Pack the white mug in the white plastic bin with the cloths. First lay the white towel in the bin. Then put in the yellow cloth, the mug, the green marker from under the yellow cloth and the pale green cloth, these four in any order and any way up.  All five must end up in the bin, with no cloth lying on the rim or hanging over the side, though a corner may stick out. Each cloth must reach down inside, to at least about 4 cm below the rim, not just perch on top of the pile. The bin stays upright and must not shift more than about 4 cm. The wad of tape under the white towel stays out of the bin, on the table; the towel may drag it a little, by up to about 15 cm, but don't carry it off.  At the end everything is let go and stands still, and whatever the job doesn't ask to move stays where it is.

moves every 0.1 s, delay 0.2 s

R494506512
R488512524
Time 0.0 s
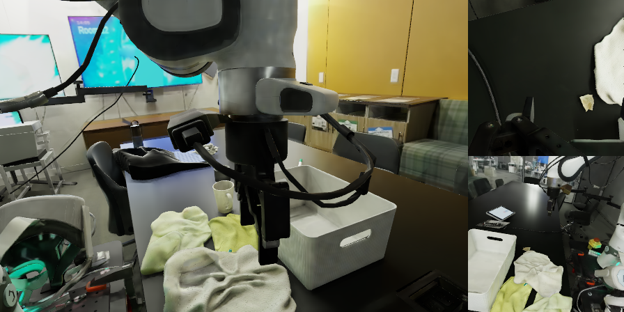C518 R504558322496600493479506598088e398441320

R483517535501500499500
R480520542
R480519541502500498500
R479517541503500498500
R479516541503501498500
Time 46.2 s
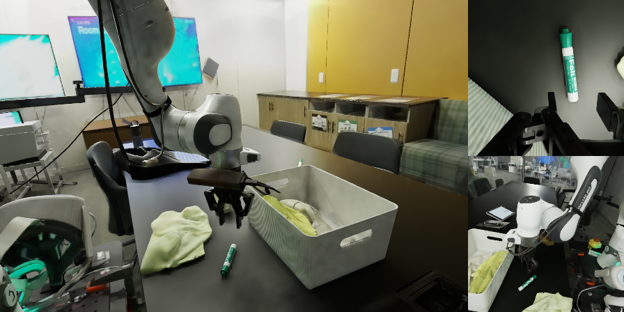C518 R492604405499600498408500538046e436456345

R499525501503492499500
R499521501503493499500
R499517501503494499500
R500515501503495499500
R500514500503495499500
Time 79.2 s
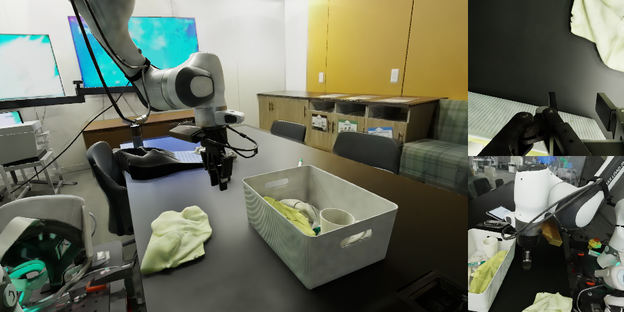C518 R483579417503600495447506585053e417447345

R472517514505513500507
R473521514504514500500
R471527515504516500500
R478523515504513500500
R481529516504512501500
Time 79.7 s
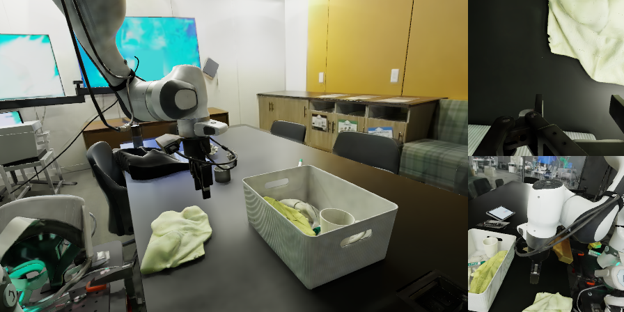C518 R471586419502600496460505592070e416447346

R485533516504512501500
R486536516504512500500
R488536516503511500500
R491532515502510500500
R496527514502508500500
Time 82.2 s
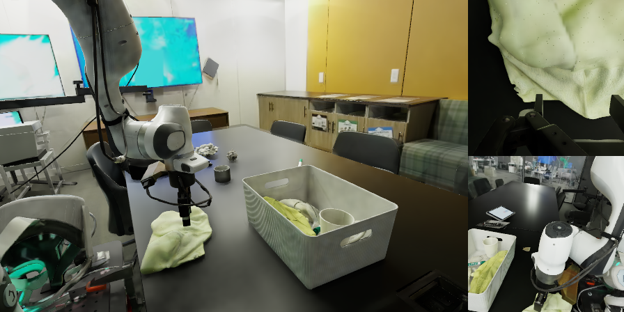C518 R458609426500600500488500599070e424456360

R499499499
R499499499
R499499498
R500499498
R500499498
R500499498
R499514498
R499528498
R499539499500499500500
R498537500
R499536502
R501531504
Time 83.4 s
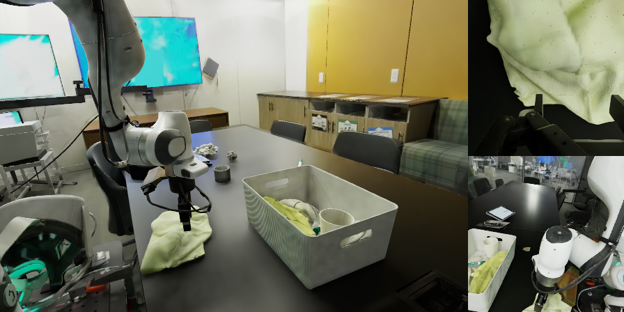C518 R458614424501600499487501599070e426458362

R503527506
R503524506
R503521506
R502519506
R502517505
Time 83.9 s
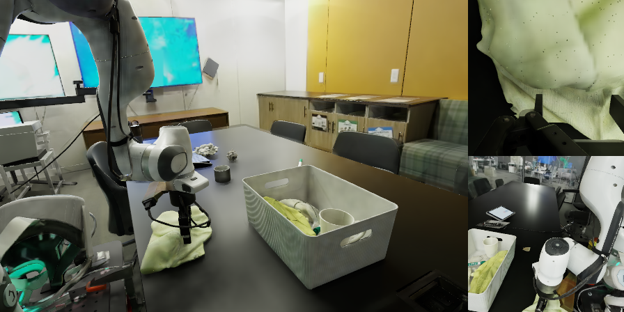C518 R457624424500600499486501599070e429464368

R502516505
R502515505
R503514504
R502511504
R502509504
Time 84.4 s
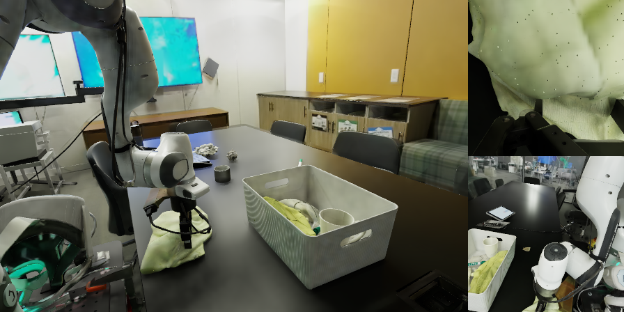C518 R457628424500600499486501599070e431467371

R502506504501500500460
R502505504501500500460
R502504504501500500460
R501505503500500501460
R501505502500500501460
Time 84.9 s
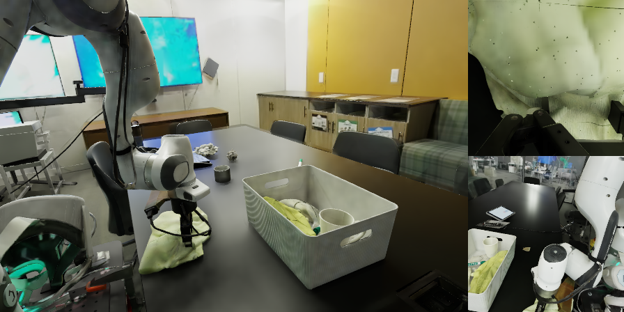C518 R457629424501600500486500599058e431468372

R500505502500500501460
R500505501500500501460
R500504501
R499504500
R499503500
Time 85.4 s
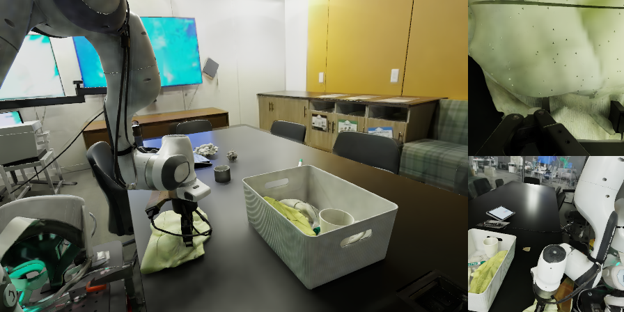C518 R458630425501600500487500599057e431468372

R499503500
R499503500
R499503500
R499503500
R499503500
R499503500
R499503499
R499503499
R499503499
R499503499
R499503499
R499503499
R499503499
R499503499
R499486499
R499469499
R500445499
R502423497
R506407494499499500490
R502424490
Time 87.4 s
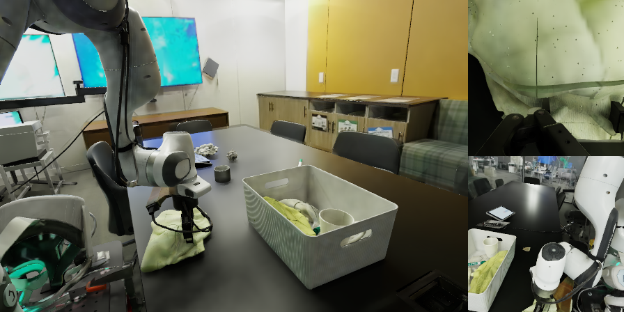C518 R458626427500600501487499599057e431466369

R501425485499497500490
R502426483499496501490
R506420484499496501490
R511413485499496501490
R512410487500496501490
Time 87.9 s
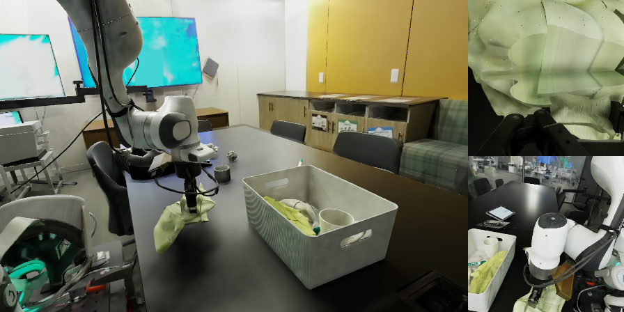C518 R463601429501600500485500599057e422453356

R515411490500495501490
R518414492500495502490
R526421493500494502490
R533427495500494503490
R536442496501495503490
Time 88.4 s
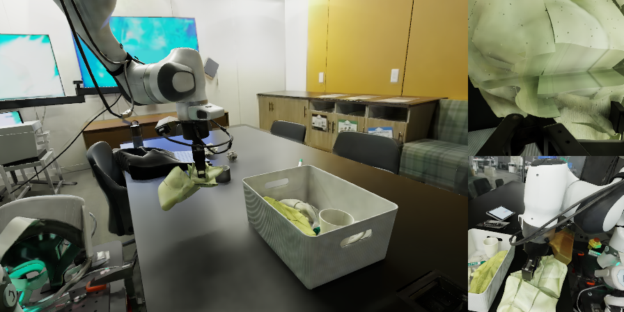C518 R473572427502600500481501598057e412446344

R536456497501495503490
R535466498501495504490
R523478500500496504490
R525485503500496504490
R529488505500496504490
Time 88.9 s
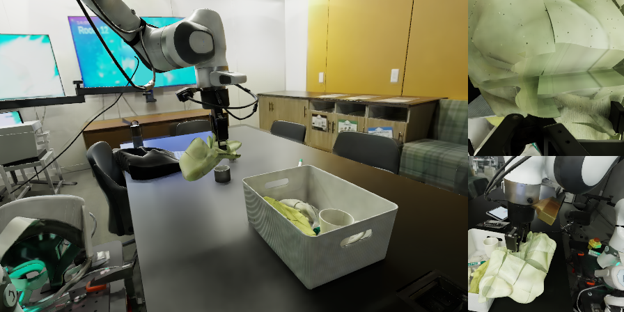C518 R491553425504600499476501597057e413445342

R536488504500496504490
R530489503500496503490
R533491503500496503490
R534492503500496503490
R539492503500495502490
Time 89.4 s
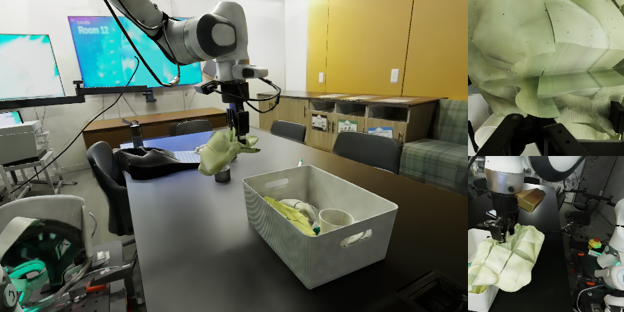C518 R502551426502600500475501597057e420448345

R531493502500496502490
R534493502500495502490
R536493503499495502490
R541491504499495502490
R533491504500496502490
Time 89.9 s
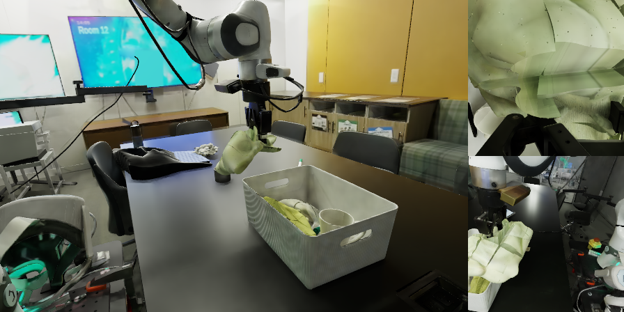C518 R516551426502600500472500596057e428453349

R535492504500496502490
R537492504500495502490
R542491504500495501490
R534491505500495501490
R536492505500495501490
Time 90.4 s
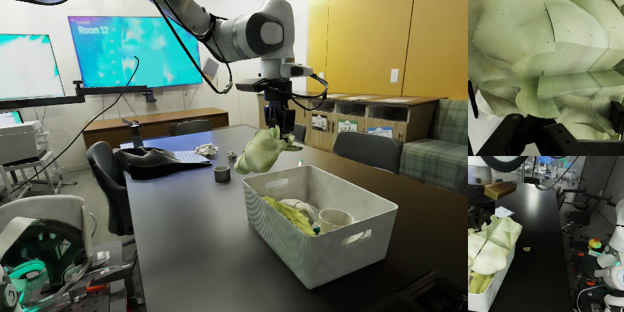C518 R531551426501600500470500595057e438460353

R537493506499495502490
R543493506500495501490
R535493506500495501490
R533503507500495501490
R532511507500495501490
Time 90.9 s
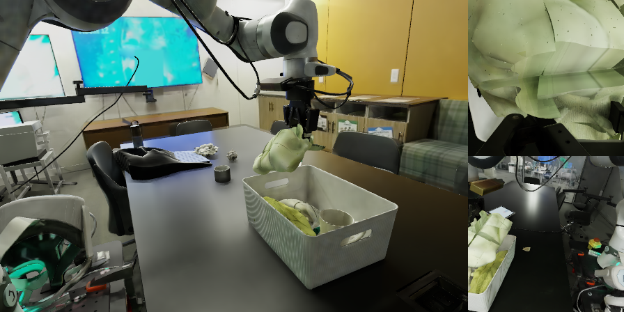C518 R547552426501600500468501595057e449472357

R534517508500495501490
R526512507501495501490
R518518507501496501490
R511524506501496501490
R507529506501497500490
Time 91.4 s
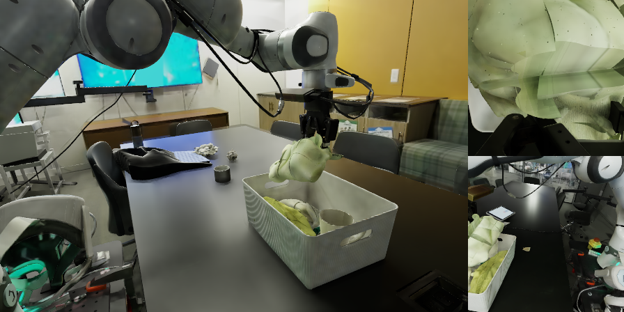C518 R557560427500600499466501594057e457485361

R504520506501497500490
R503522506501497499490
R502523505501497499490
R501524505501497499490
R500523504501497499490
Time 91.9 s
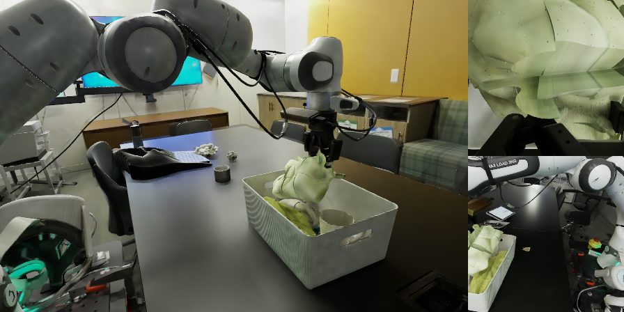C518 R560574427499600499466501594057e460493362

R499519503501497499490
R498513503501497499490
R496508503501497499490
R495505503500497500490
R495502502500497500490
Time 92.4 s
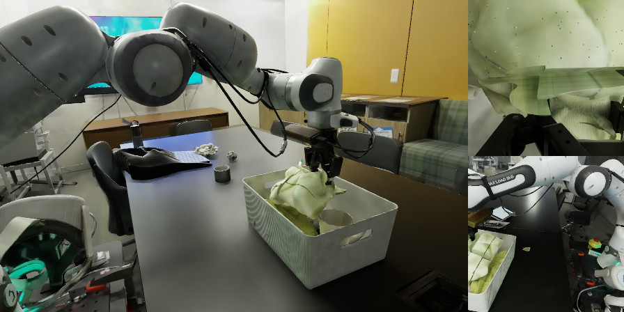C518 R561586428500600500466500594057e462498363

R495501502500497500490
R496500503501497500490
R496500503501497500490
R496499503501497499490
R496496503501497499514
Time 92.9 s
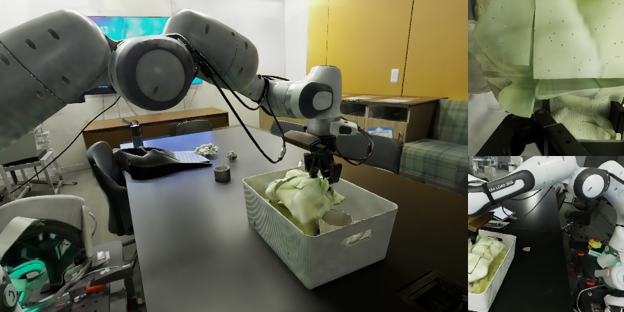C518 R561590427499600499466500594057e462499363

R496493503501497499510
R496491502500497500510
R496490502
R496489502
R496489502
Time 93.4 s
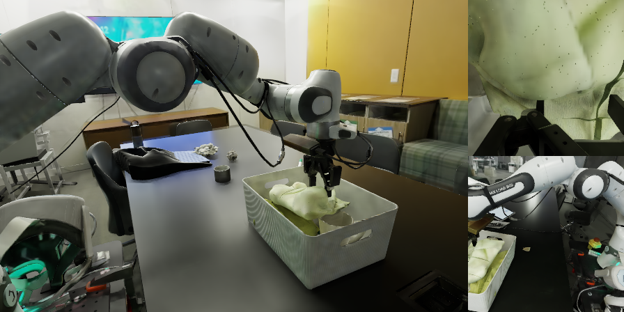C518 R561592428500600500466500594067e462500363

R496490502
R496490502
R496492501
R496495499
R496499497
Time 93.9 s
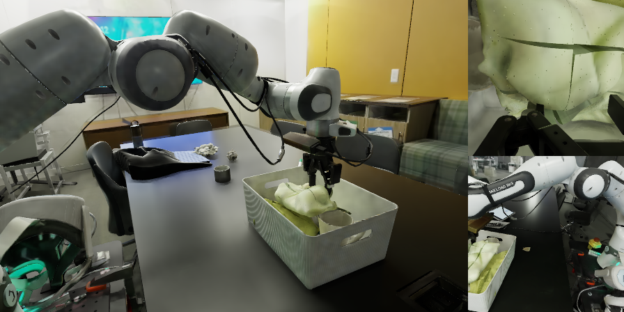C518 R561591429501600500463500593067e462499363

R496501497
R497502497
R498501499
hold
hold
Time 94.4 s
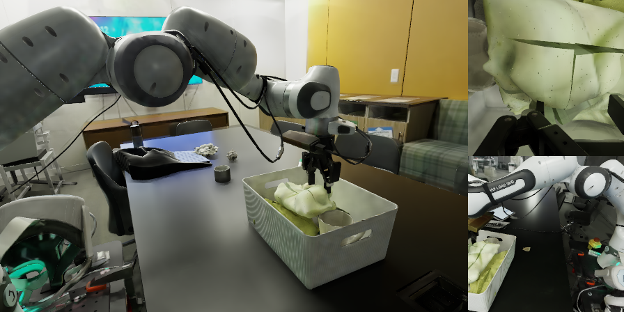C518 R560590428500600499463501593067e461498363

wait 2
R499486501
R498472501
R492454498501500500520
R487442496501500500520
R476438491501500500518
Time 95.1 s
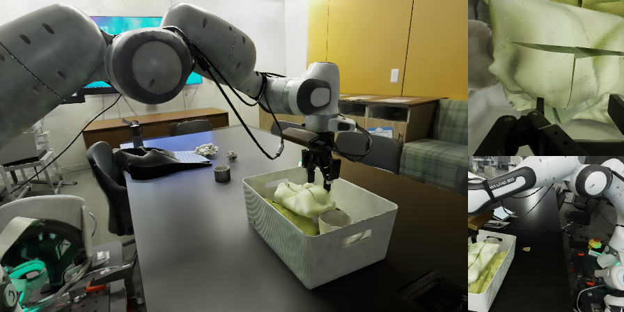C518 R560586428500600499463501593068e460495363

R467439487500500501509
R461450484
R459460483
R468478487
R479491491
